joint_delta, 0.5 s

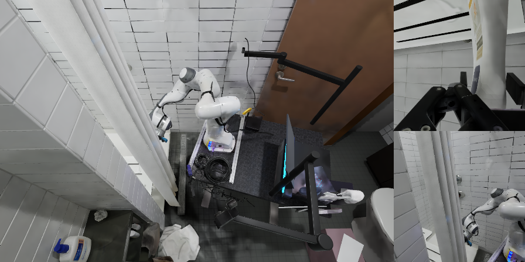R joints -60 88 43 -117 34 160 -154, 471 163 -170, 20 89 -41, -97 22 0, 50. Camera -79 699 1120, 16 -55 -82, -96 -27 0

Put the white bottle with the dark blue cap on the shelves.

R504494500496501505501450
